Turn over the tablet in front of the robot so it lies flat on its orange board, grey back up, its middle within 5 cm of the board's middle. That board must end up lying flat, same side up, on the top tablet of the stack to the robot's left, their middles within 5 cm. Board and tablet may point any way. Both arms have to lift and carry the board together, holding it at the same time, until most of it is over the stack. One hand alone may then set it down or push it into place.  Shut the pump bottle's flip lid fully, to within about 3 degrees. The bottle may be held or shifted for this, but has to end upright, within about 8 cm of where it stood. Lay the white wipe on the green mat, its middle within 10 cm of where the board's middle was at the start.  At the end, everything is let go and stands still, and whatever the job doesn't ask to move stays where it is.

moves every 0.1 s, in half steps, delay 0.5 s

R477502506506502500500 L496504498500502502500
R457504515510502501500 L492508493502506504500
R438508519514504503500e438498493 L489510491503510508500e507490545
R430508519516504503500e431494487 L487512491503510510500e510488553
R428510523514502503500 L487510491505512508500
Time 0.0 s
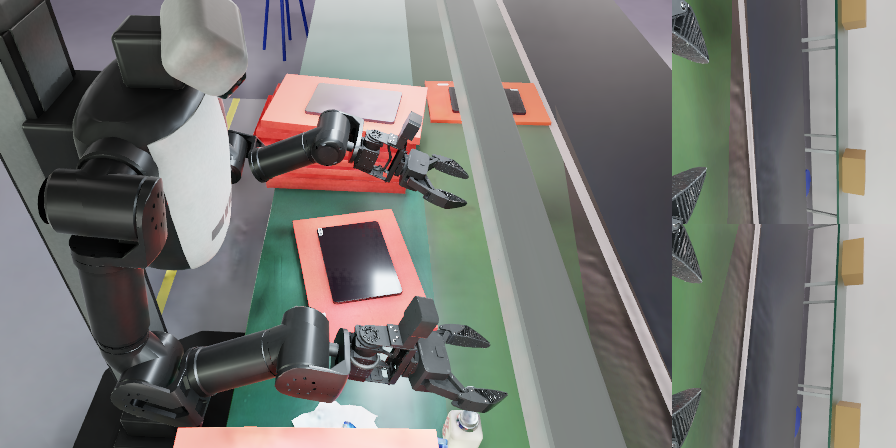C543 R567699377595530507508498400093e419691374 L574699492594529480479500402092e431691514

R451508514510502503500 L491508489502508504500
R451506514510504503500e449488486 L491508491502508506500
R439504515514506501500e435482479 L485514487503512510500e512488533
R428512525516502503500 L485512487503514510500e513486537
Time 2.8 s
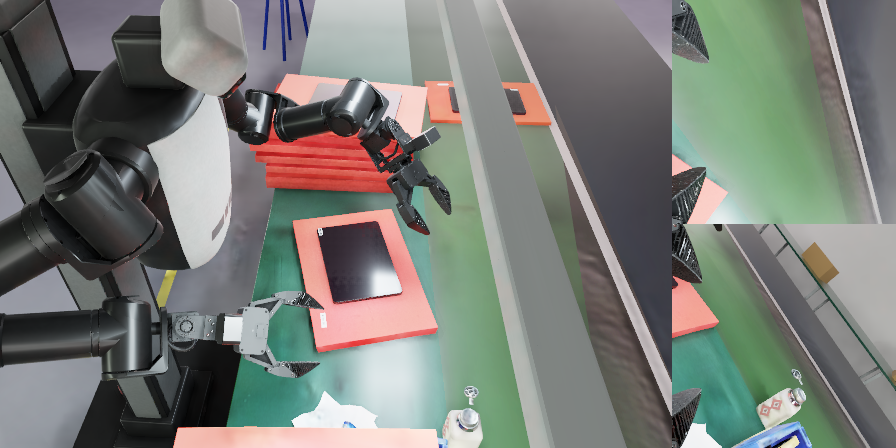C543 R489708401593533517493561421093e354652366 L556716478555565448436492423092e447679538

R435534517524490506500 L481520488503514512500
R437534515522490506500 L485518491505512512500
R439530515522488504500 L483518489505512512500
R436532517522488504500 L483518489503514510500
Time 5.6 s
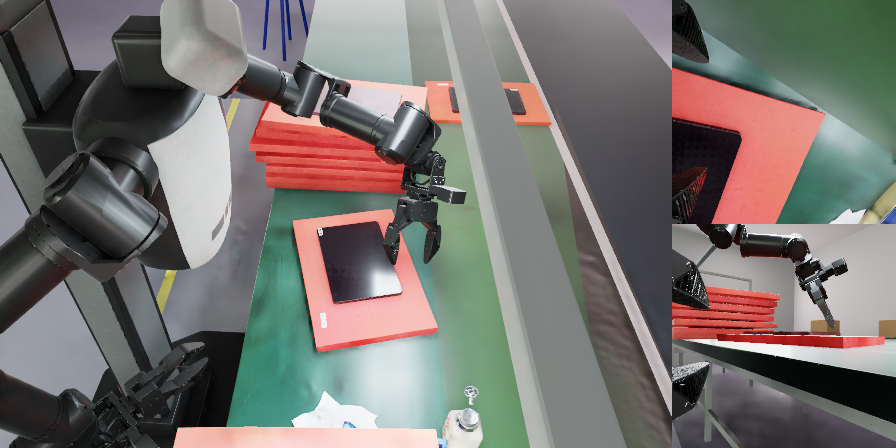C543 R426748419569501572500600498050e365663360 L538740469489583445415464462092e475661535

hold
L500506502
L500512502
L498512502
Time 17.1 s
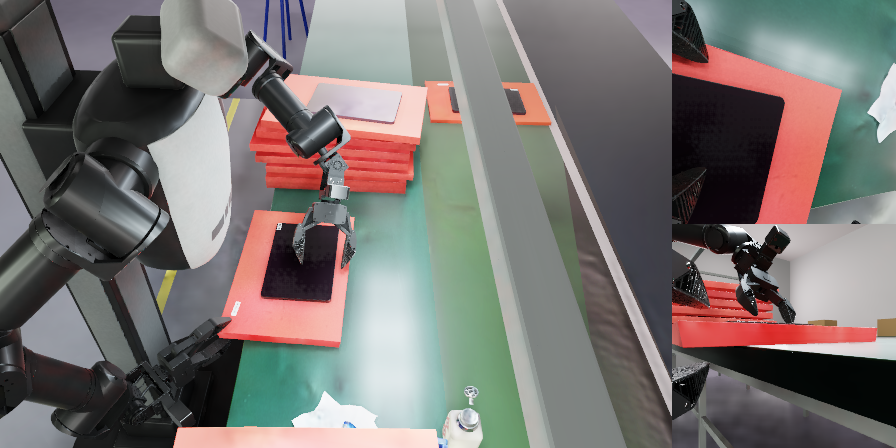C543 R439750438571501571499600500050e367670370 L485746472487574434402481497093e438656565

R498500500500500500479 L488504499
R498500500500500500479 L480502498
L474502502
L464502503
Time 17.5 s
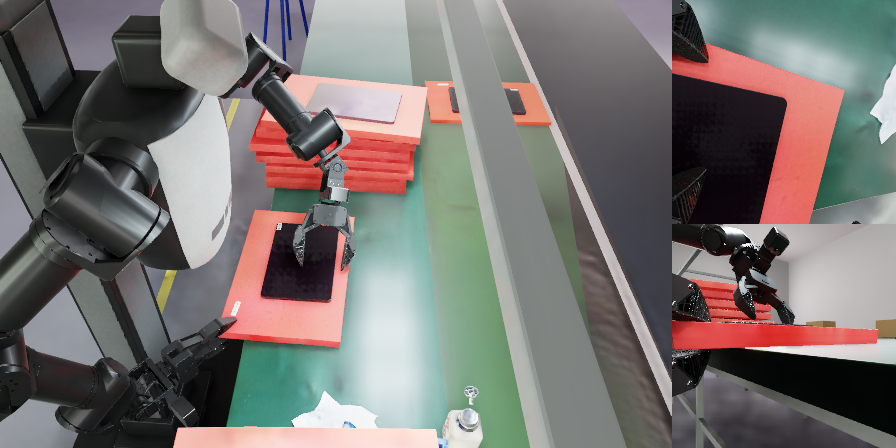C543 R439750439571500570500600500021e367671370 L485747472488574434402481497093e438656565

L458502503
L452502502
L450502502
L448502504
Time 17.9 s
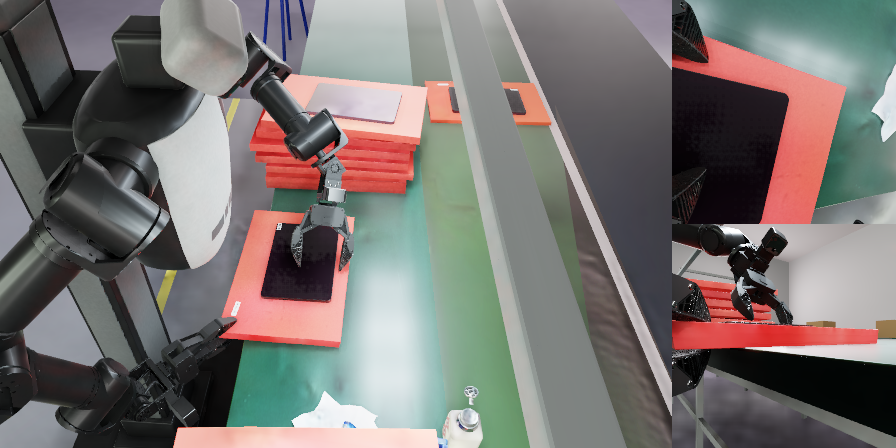C543 R439750439571500570500600500021e368671369 L483748472488574434402481497093e437655565

Re507502488 L446502504
Re507502488 L444502504
L444504504
L442504504
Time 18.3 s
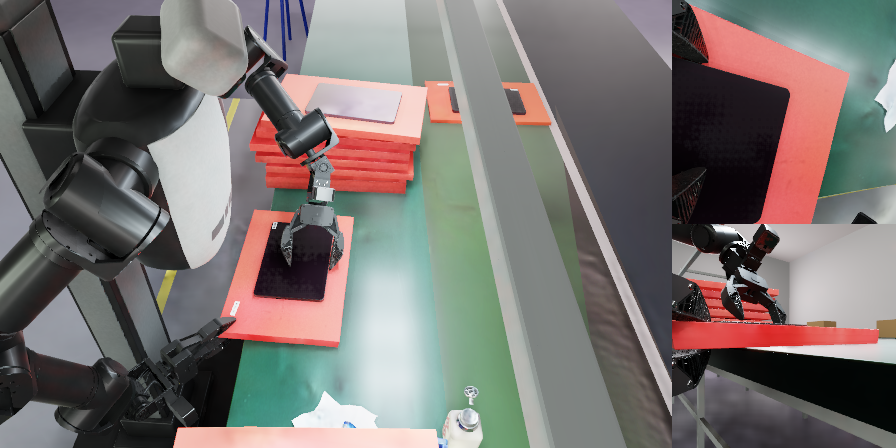C543 R439750439571500570499600500021e368671369 L476748472489574434402482497093e434652568

L439504505
L439504505
L441504506
L439506505
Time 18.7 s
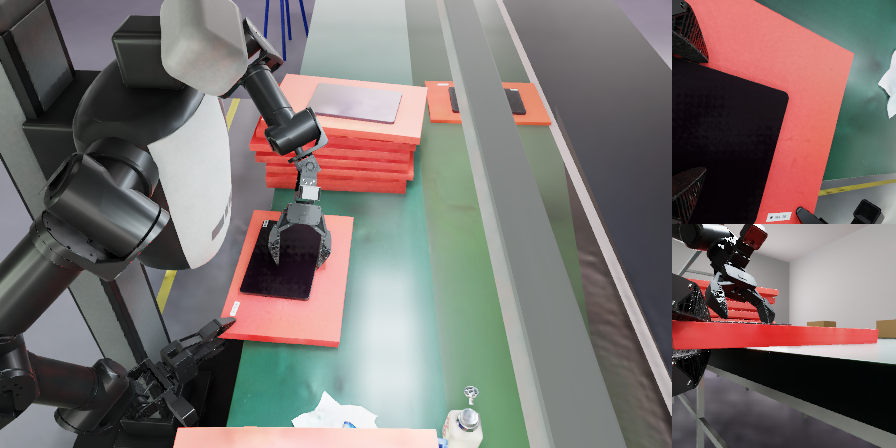C543 R439750439571500570500600500021e368671368 L469747473490574434401483497093e432648570

L442504504
L458500503
L474496502
L488468501
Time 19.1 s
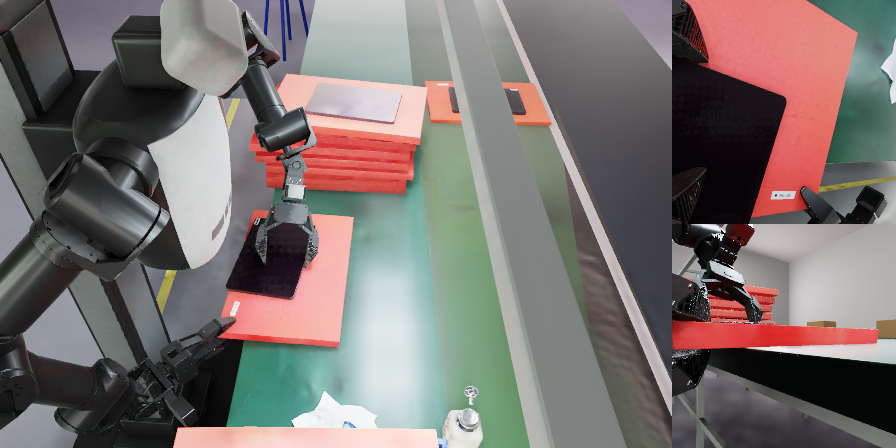C543 R439750439571500570500600500021e369671368 L459747474489574434402483497093e431643572

L492442499
L488446501492492503500
L482460503485482507500
L465478509483476513491
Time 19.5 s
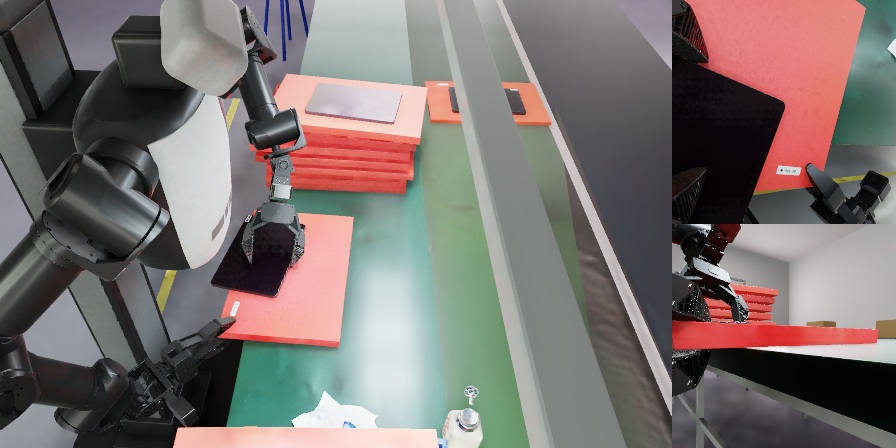C543 R439750439571500570500600500021e369671368 L454747474488574434402482497093e431639574

L457488509481474515491
L451492510481474517488
L451492510479474516492
L453492510479472514491
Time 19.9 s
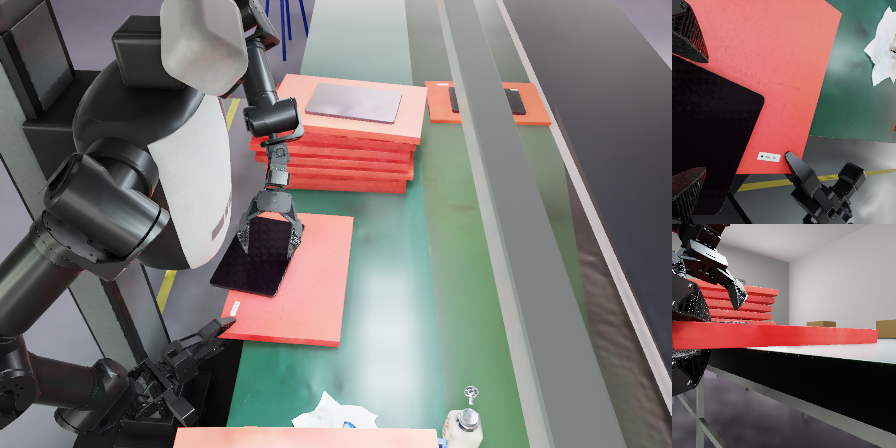C543 R439750439571500570500600500021e369671368 L451735473492567427403478490092e432630576

Re507502490 L453494510481472515494
Re507502490 L451492506479472516491
L456490505479472516494
L455494507479472516491
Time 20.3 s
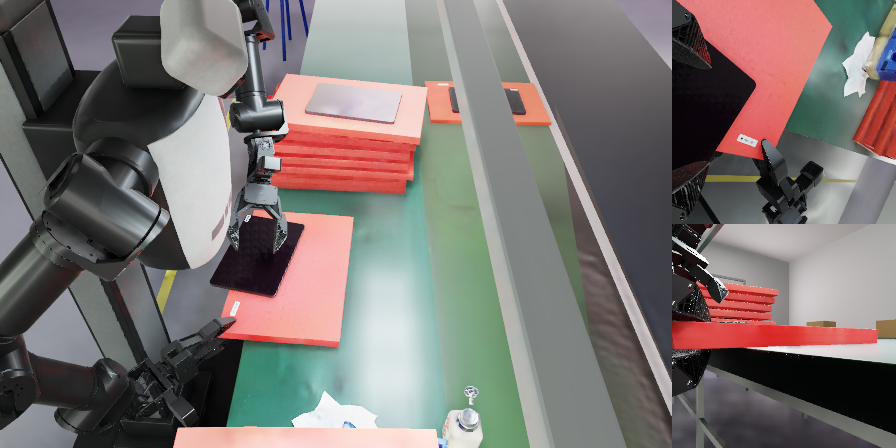C543 R439750439571500570500600500021e369671367 L445731473500555417408468478081e432626576

L457494507477472514494
L459500509477472514492
L463502511479472514494
L465506513479472514492
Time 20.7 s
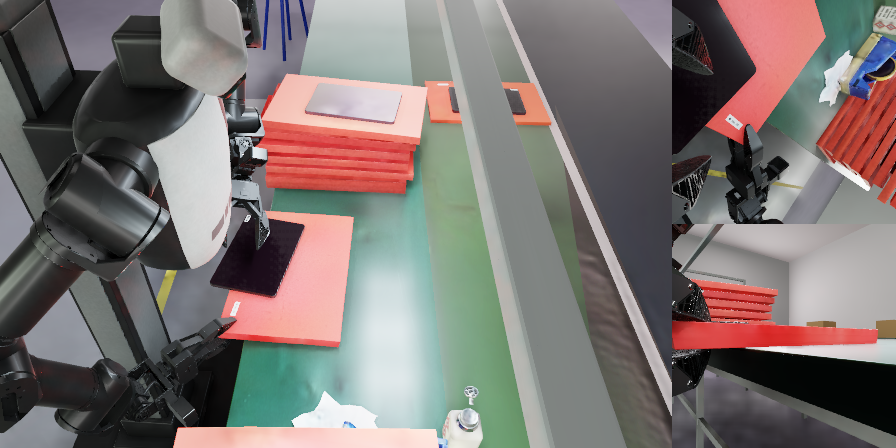C543 R439750439571500570500600500021e369671367 L438728474513542410417455467072e427631576

L467508514477472516494
L471512514477472514492
L473514514479472514495
L477518516479474514493
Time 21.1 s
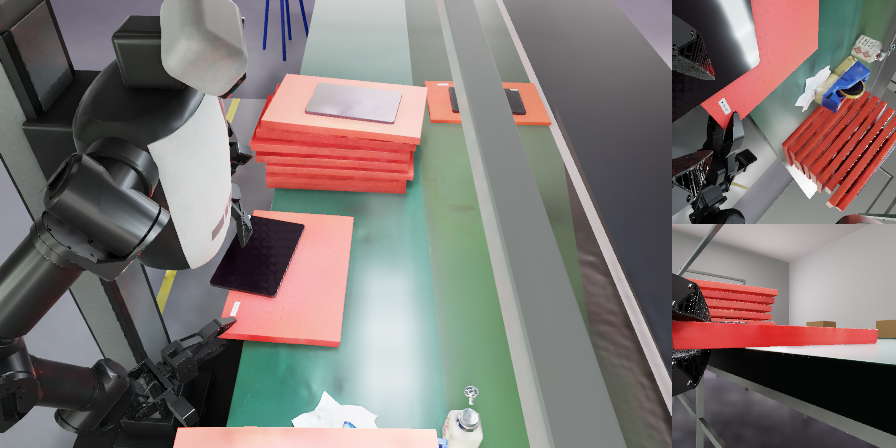C543 R439750439571500570500600500021e369671367 L432726476529528409429442460064e417639573

L479518518477474512495
L483520519477472512493e439532457
L483522517477472514495e441526457
L488524521479472512493
